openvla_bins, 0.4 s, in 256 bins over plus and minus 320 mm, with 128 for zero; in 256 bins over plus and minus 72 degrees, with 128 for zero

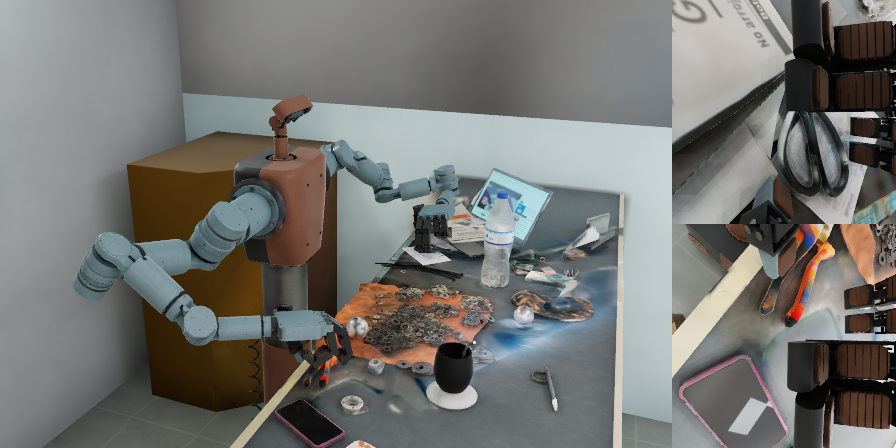R -39 299 1476, 3 94 34, -98 -4 21, 67, tips -73 -65 114, -90 -144 119, -67 -157 116, -14 -82 61, 5 -92 52. L 305 71 2238, 8 95 31, -3 31 -95, 76, tips -74 67 112, -90 155 115, -66 168 113, -12 82 61, 8 92 54. Base. Head -6 49. Camera 850, 0 -94 -34

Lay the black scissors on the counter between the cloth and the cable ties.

128 128 128 128 128 128 124 128 128 128 128 128 128 128 128 128 128 128 128 128 128 128 128 129 128 128 128 128 78 129 131 126 130 124 128 131 121 128 128 128 128 128 128 128 128 128 128 128 128
